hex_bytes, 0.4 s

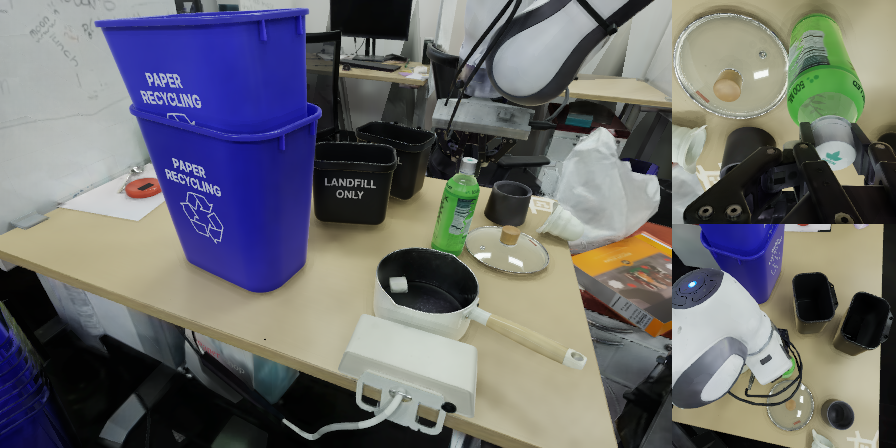R 256 276 640, 14 95 29, -91 0 42, 30. Camera 468, 1 54 84, 100 -2 0

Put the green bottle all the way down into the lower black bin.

7B07F670780D7EA7EEFF1
